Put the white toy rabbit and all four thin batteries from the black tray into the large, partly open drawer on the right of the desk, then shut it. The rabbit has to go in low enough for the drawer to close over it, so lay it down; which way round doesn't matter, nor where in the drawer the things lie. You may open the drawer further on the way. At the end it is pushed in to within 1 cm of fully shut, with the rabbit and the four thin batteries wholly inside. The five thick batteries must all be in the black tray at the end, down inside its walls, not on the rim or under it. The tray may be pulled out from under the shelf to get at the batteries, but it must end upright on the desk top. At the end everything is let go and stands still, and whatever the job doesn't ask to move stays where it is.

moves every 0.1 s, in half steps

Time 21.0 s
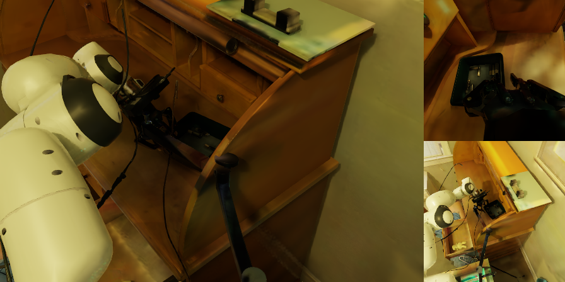C543 R469698451563573473442521421033e435603358

R518560507
R507538510
R498520511504498505500
R494512512504498505500
R494508509
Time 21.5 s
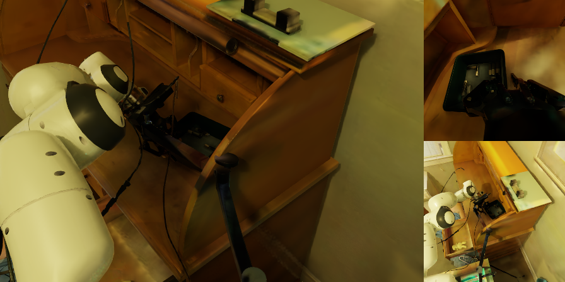C543 R471704451563573474443522421034e436606359

R496506505
R498504504
hold
hold
hold
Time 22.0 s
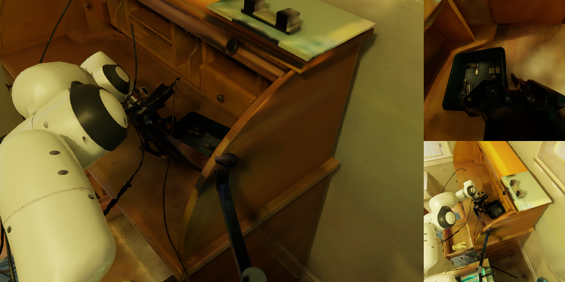C543 R471705452562575475442521421034e437606359

hold
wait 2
R502498499502500499466
R500498500502500499466
R500498500500500500469
R498498501500500500479
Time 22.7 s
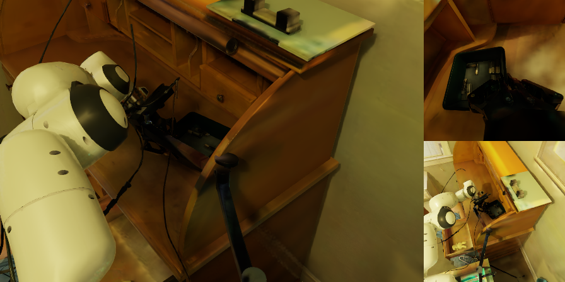C543 R470705452561575475442521421009e437606359

R498498501500500500488
R497498502499500498493
R491480502499500498493
R486460501499498498493
R445460497499492498493
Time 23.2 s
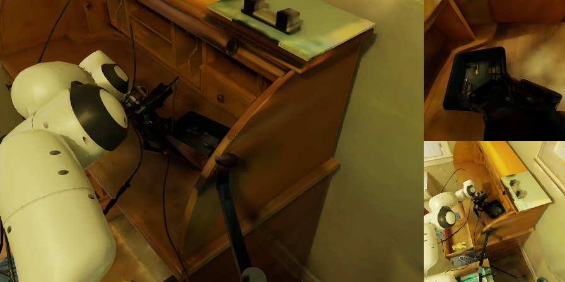C543 R469704453561575476442522421007e436606359

R409462489499486498493
R370468480498480497493
R351474472496478495493
R347476467497476492493
R351478469497478492493
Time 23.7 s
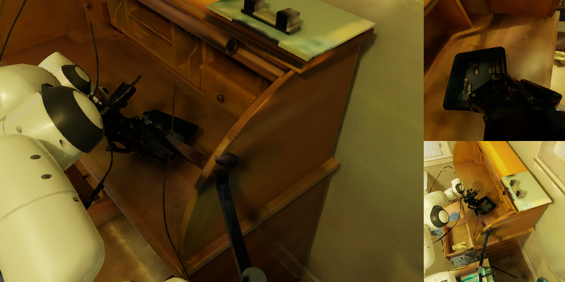C543 R443703451563576484453521414007e427604354

R366478476498480494493
R378478482500480493493
R410486490500484493493
R435496494500488493493
R470514500500494493493
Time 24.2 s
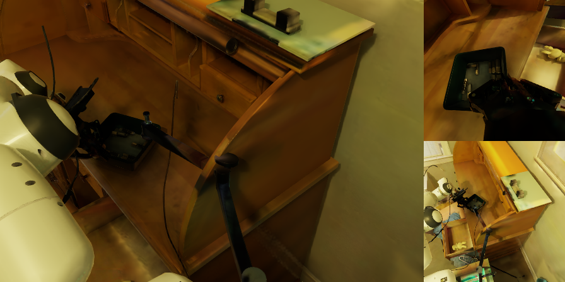C543 R420702447563577491463520409007e420605350

R494526505501498492493
R508520507500500490493
R509510506501500492493
R508502507500500493493
R509500506
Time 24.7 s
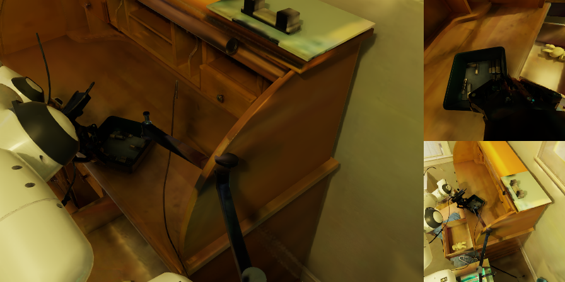C543 R419705447565576492464521409007e419609350

R508500504
R508500504
R508500504
R507500502
R507500502
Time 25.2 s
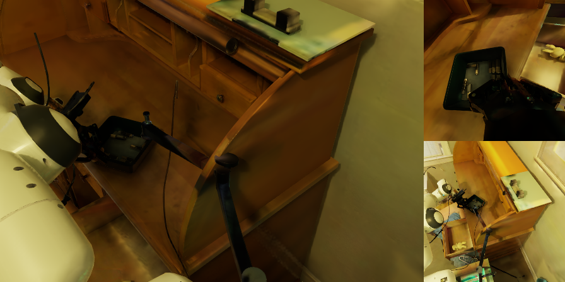C543 R420705447566575491464521409007e419610351

R504500502
R504500502
hold
hold
hold
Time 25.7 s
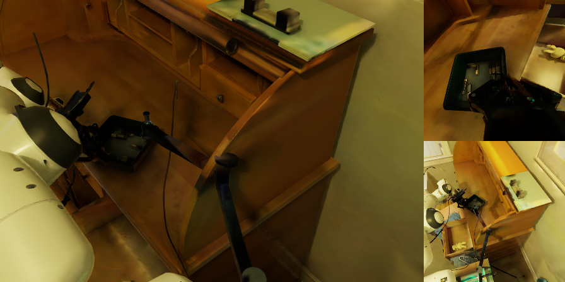C543 R420705448566574491464522409007e419611351

hold
hold
hold
R499498498500498500516
R499494498500500500516
R499492498500500500516
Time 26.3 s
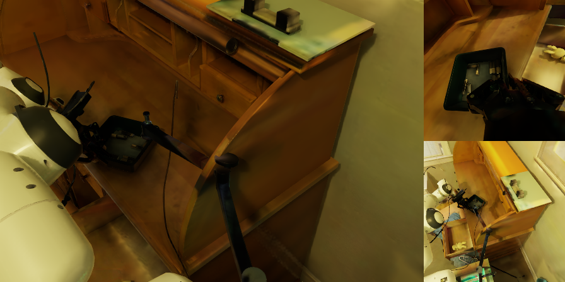C543 R421705448567574492464522409020e419611351

R498490497500500503507
R493470490
R489448486
R488420481
R489398473
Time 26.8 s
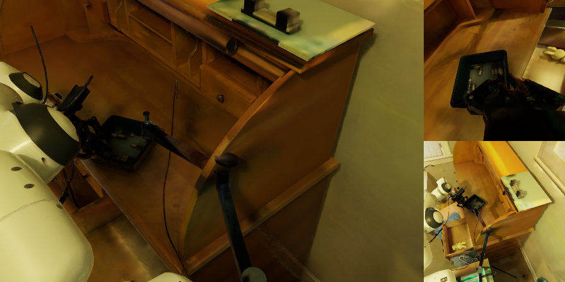C543 R421699449567574493465523409023e420608350

R501412482498500517500
R514436492499498531500
R534468515500496550500
R546492531499494566500
R551506537499494576500
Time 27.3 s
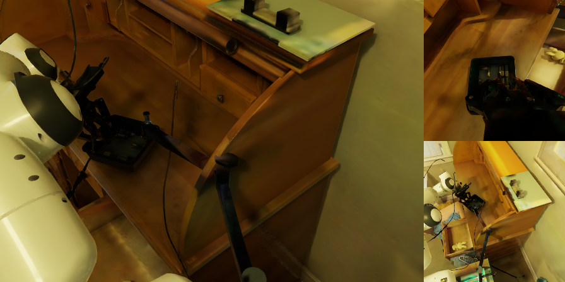C543 R426690456553585497465518408023e425595350

R547508539500494580500
R535504539502494582500
R525500539502494579500
R509496531503494568500
R498492527505496556500
